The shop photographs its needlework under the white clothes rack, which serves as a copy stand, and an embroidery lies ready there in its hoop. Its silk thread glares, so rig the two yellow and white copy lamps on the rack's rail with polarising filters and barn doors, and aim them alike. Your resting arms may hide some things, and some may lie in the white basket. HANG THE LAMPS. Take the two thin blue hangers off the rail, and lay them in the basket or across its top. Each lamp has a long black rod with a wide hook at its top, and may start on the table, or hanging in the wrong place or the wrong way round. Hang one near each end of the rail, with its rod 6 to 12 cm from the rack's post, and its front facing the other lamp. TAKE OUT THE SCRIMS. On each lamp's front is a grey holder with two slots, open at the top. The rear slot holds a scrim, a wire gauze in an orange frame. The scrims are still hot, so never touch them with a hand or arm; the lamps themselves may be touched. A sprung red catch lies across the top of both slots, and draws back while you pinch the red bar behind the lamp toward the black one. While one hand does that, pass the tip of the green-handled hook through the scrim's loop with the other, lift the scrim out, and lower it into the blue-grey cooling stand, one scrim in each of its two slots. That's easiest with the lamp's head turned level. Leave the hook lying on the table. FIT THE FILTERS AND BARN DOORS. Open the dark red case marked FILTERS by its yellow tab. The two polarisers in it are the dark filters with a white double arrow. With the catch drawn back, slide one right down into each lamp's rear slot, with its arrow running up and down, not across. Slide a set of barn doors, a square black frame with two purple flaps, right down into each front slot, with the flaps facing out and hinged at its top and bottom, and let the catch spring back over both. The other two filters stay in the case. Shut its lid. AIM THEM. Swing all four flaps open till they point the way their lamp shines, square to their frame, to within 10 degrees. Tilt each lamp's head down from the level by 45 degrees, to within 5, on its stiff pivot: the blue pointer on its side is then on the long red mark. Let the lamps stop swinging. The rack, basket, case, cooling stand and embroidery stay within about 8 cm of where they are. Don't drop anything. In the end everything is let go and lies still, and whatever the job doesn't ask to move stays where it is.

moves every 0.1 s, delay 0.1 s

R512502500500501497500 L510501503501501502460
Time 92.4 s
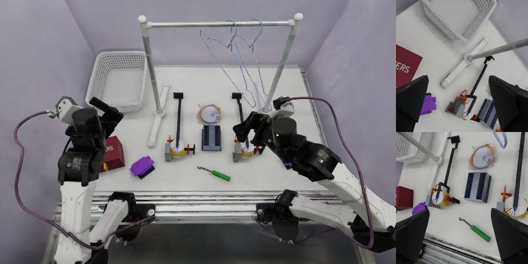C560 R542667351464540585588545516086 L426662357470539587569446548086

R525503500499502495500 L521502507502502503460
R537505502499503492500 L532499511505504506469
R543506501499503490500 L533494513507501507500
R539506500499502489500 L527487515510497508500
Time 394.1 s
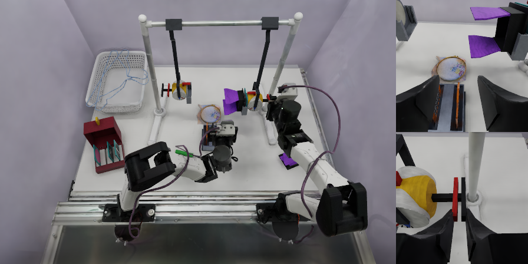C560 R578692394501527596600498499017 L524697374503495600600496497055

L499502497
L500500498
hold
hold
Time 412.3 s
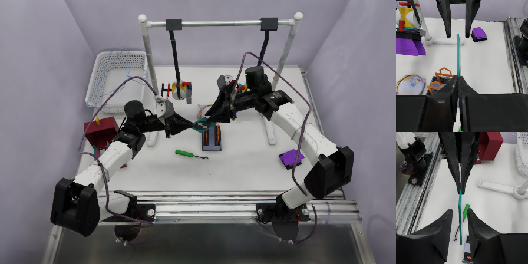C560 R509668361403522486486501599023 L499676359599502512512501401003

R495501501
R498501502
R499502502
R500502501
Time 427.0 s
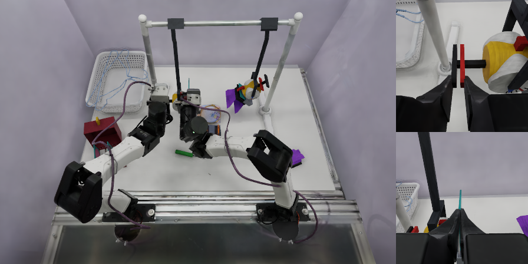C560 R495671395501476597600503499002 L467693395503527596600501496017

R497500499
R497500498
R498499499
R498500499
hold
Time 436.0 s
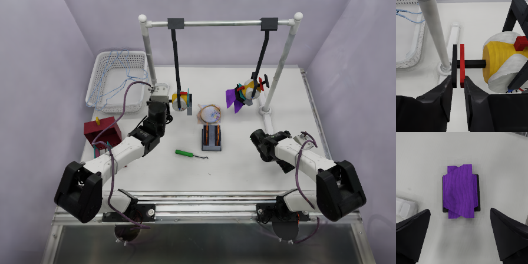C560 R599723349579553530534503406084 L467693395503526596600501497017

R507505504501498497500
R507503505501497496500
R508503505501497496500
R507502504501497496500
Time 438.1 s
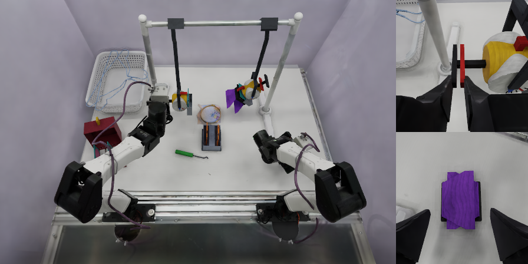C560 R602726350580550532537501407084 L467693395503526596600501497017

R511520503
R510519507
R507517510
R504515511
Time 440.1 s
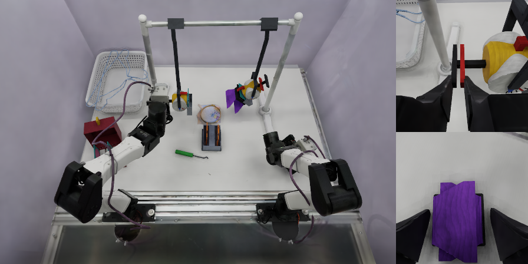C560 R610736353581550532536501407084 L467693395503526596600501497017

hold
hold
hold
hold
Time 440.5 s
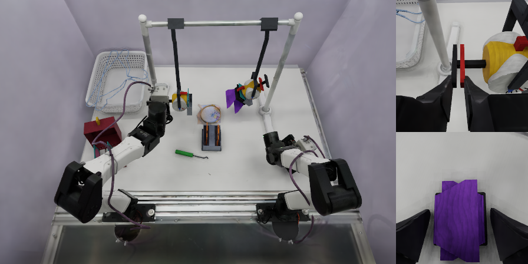C560 R609737353580550532537502407084 L467693395503526596600501497017

R500499499500500499460
R500499500500500499460
R500499500500500499460
R501499499500501499460
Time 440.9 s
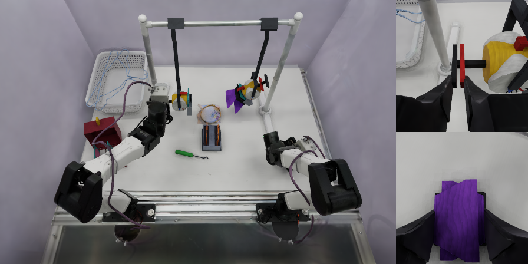C560 R609737353580550532537502407062 L467693395503526596600501497017

R501499499500501499460
R501499499500501499460
hold
R502499499
R502499499
hold
R500485501 L500499493497500500490
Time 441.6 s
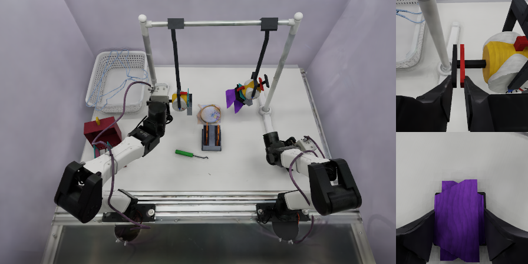C560 R610737353580550532536502407062 L467693395503526596600501497017

R500472503501500500490 L500497486495500500490
R496458505503499502490 L499495480492500500490
R492447509507498503490 L497493475491499500490
R490451508506498504490 L496493476491499500490
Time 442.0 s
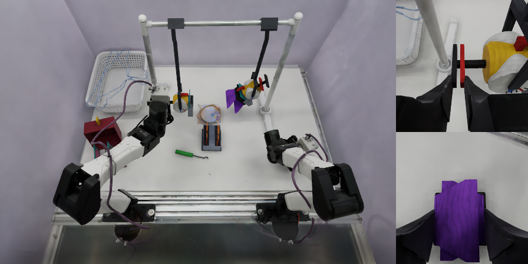C560 R610728353580550532536503407062 L468692392504532595600501495017

R480460507504496508490 L496493476491498500490
R470467507504494512490 L495493477492498500490
R465472509504492515490 L494493478492498500490
R460474511506492518490 L493493478492498500490
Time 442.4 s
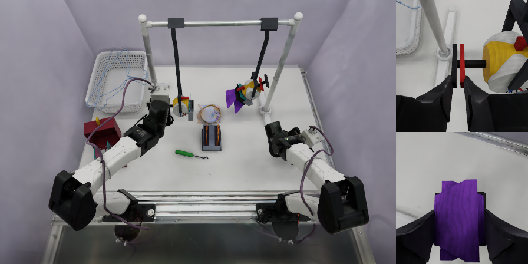C560 R604717356576553537539508408062 L469690386505539592600501495017

R457476511507492520490 L494492478492498500490
R459479511507492520490 L494493480493498499490
R455479513507492521490 L494495485495498499490
R454479514507492522490 L494497490498497499490
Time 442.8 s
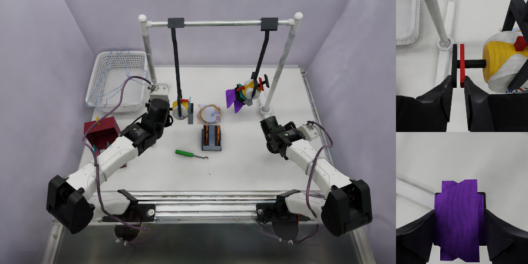C560 R595712358566561544543518411062 L468688382505545589600501494017

R456480514506492521490 L495498493
R455479516507492521490 L495499494
R454479516507492522490 L495499495
R453477518508491521490 L495498495
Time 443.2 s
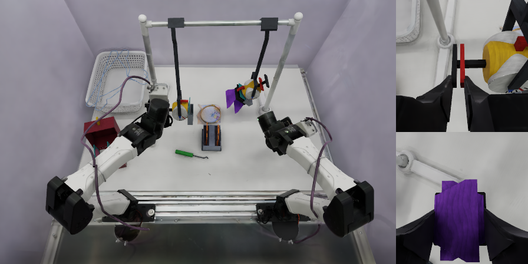C560 R584707362553567551544530415062 L468688381504546589600500495017

R450474519509491523490 L495498495
R448472518510490523490 L496498496
R450473518509491522490 L497499498
R447471519510490523490 L498500500
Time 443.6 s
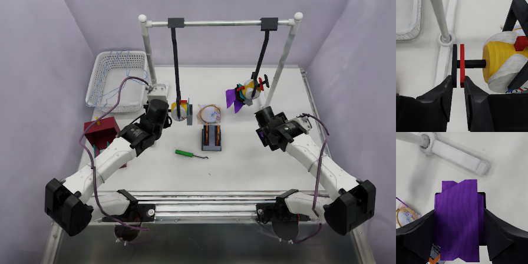C560 R574702366539571558544541420062 L467687380503546589600499496017

R446468521510490524490
R448468520511490523490
R446465520511490525490
R444464520512489525490
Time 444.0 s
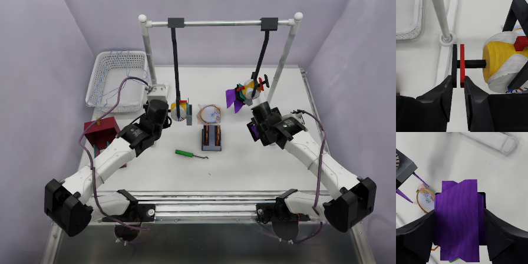C560 R564698369525573563541551425062 L467687380503546589600500497017

R447464520511490524490
R445462520512489525490
R443459521513489526490
R446459519513489525490
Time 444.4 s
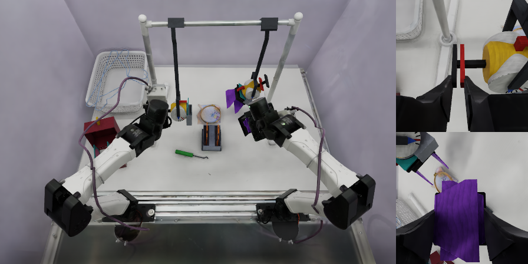C560 R554694373510573568537561430062 L467687380503546589600500497017

R443456520513489526490
R442453520514488526490
R444453518514489525490
R443451518514488526490
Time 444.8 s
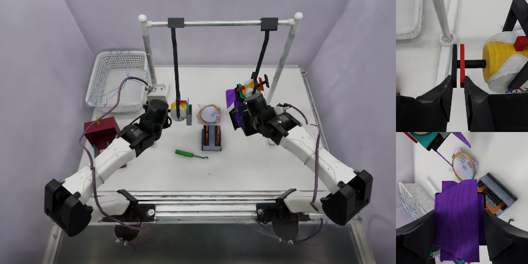C560 R542689377495569572530570435062 L467687380503546589600500497017

R442448518515488527490
R445448517514488526490
R443445517515487527490
R442443516515487528490
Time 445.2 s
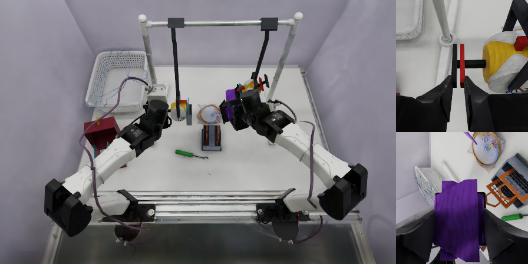C560 R532685382481563575522577441062 L467687380503546589600500497017

R452447512514489524490
R456448509514489522490
R454445509515489523490
R448440512516488526490
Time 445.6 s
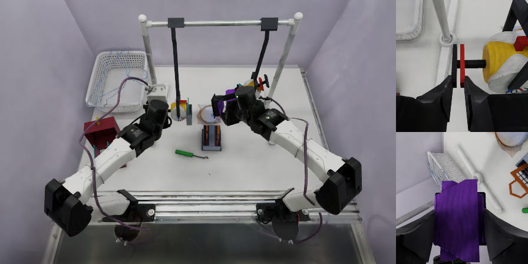C560 R523681385470556577514582445062 L467687380503546589600500497017

R454445510515489522490
R459445507514489521490
R462455505513490520490
R460461506513490519490
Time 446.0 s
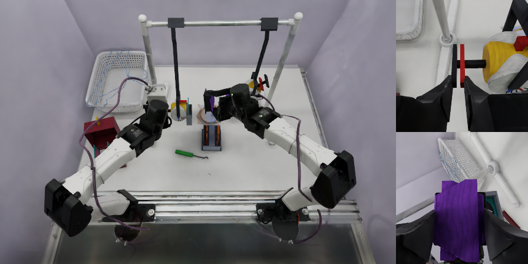C560 R515678389462549578507586449062 L467687380503546589600500497017

R459469505512490518490
R462474503511490516490
R471472500510491514490
R479475499510492512490
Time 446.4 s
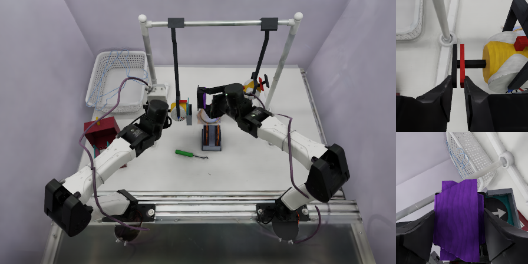C560 R508678392456543578502588452062 L467687380503546589600500497017

R483479499509493510490
R485484499508494508490
R486487500508494507490
R486487500508494507490
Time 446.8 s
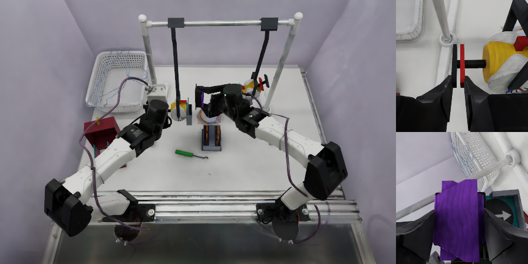C560 R507679393455541579500589454062 L467687380503546589600500497017

R487486500508494507490
R487485500508495507490
R488482499508495507490
R489480498508495506490
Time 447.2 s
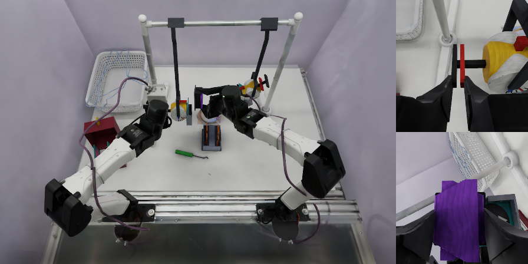C560 R506681393455541579500589454062 L467687380503546589600500497017

R490478497508495506490
R490478497508495506490
R490478497508495506490
R490478497508495506490
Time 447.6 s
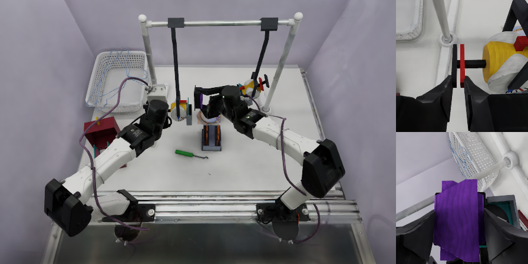C560 R506681394455540579500589454062 L467687380503546589600500497017

R490479497507495506490
R491482496506495505490
R493485496505496504490
R496489497503497502490
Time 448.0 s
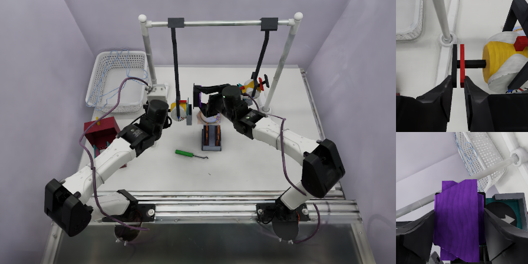C560 R504678394451535580497591458062 L467687380503546589600500497017

R499493498
R501495499
R501496500
R502496500
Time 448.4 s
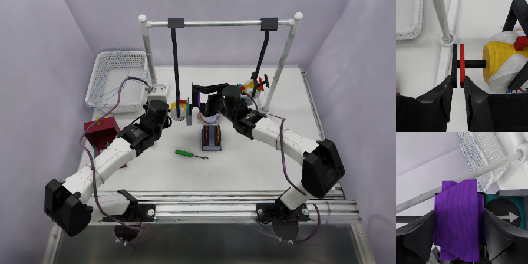C560 R503677393449534579498591459062 L467687380503546589600500497017

R502496500
R502496500
R502496500
R502496500
R501497501
hold
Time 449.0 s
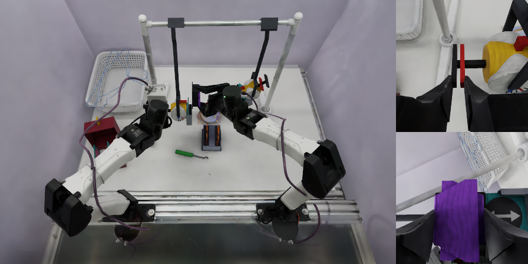C560 R503676393449533579497592460062 L467687380503546589600500497017

hold
hold
hold
hold
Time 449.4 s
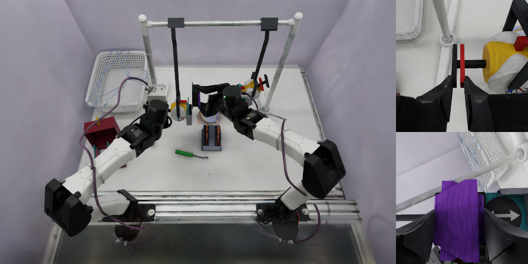C560 R503677393449534579498591459062 L467688380503546589600500497017

R500498501
R500498501
R500498501
hold
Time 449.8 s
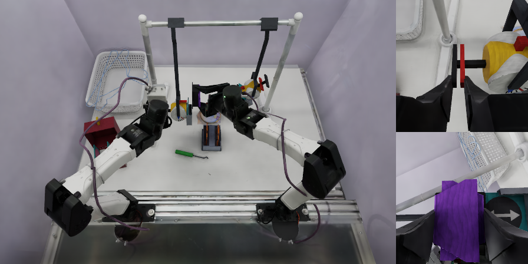C560 R503676393449534579498591460062 L467688380503546589600500497017

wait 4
R497505500
R495508498
R493510498
R492512498
R492514497
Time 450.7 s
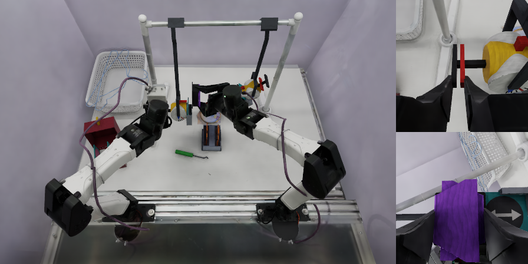C560 R502676392448533579498592460062 L467688380503546589600500497017

R494518497
R496523497
R497526497
R498526498498502498490
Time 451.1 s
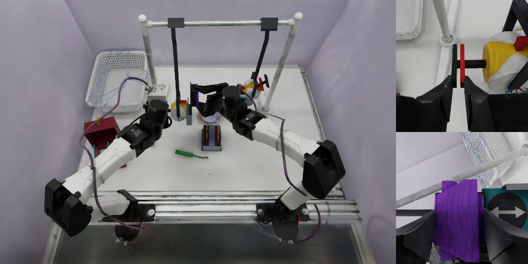C560 R501676392447531579497592461062 L467688380503546589600500497017

R498522499
R498520500
R498520500
R498521499
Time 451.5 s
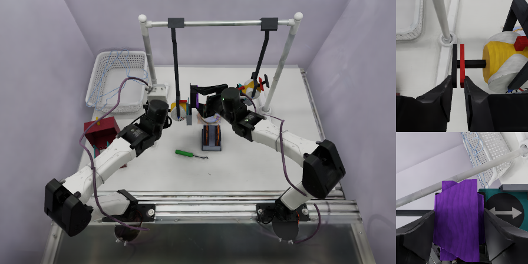C560 R501676391448531580497592462062 L467688380503546589600500497017

R498520499498501498490
R499515500
R500506501
hold
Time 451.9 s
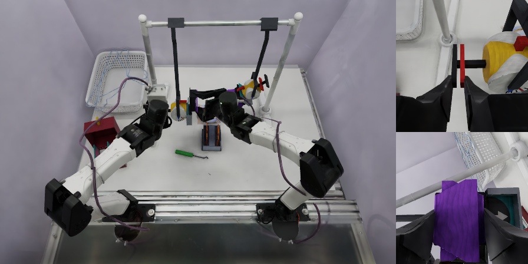C560 R501682391449534579499592460062 L467688380503546589600500497017

R500496501
R501498500
hold
hold
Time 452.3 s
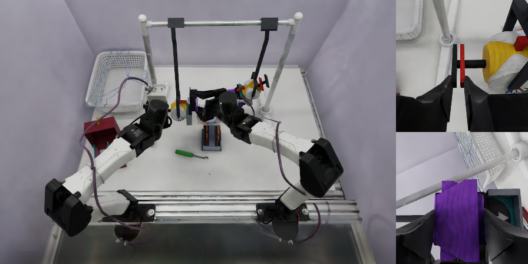C560 R501682391449533580498592461062 L467688380503546589600500497017

R501498497
R502498494501501501490
R502504492
R502509490
R502509489
R503510489
R502506491
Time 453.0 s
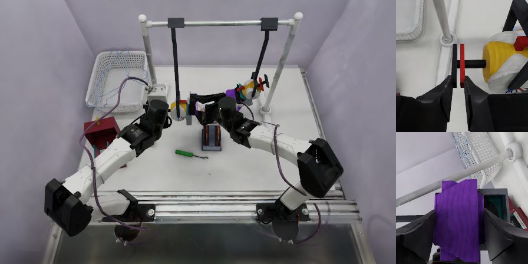C560 R501688388450534579498591459062 L467687380503546589600500497017

R502500495501501501490
R501496498
R501498497
R501502497
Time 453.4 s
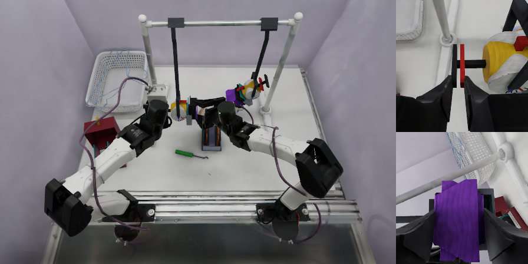C560 R501690387450534580498591459062 L467687380503546589600500497017

R501504496501500500490
R500505497
R500504498
R500503498
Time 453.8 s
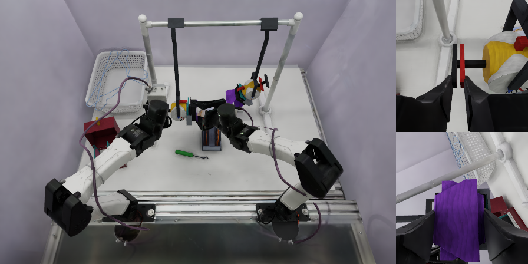C560 R501692387450534580498592460062 L467687380503546589600500497017

R500502499
R500502499
R500502499
R500503499
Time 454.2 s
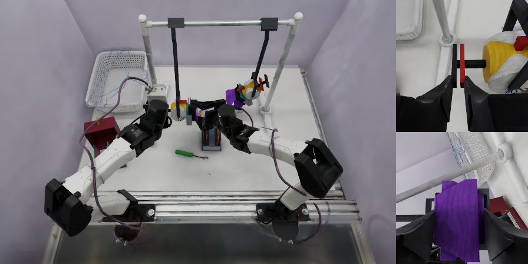C560 R501692387450533580497592460062 L467687380503546589600500497017

R500503499
hold
hold
R500502499
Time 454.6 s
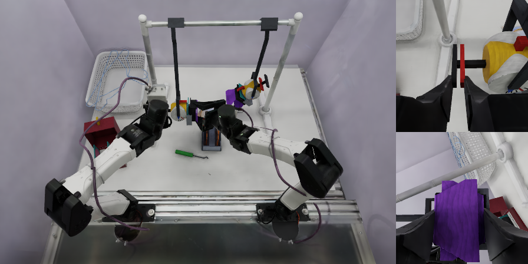C560 R501692386450533580497592461062 L467687380503546589600500497017

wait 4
R500502499499500499519
R500501500499500499519
R500502499499500499519
R500505498498499498500
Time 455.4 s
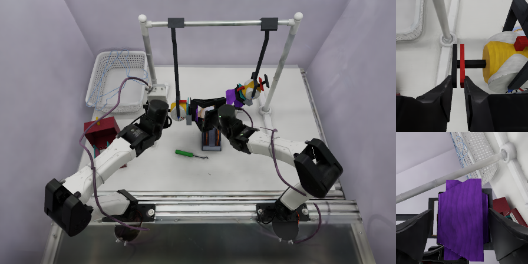C560 R501691387450531581495592462079 L467687380503546589600500497017

R500506498497499498500
R500506498497499498500
R500507498497499498500
R500506498497499497500
R500506498498499497500
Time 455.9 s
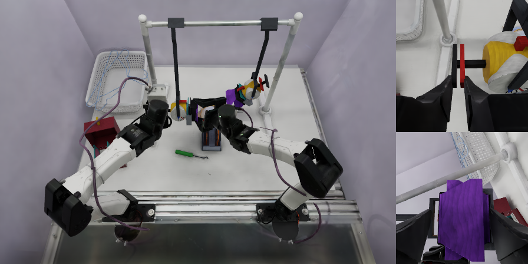C560 R501691387451531581495592462079 L467687380503546589600500497017

R507501489498499497500
R514495479498499498500
R521491468
R524477463
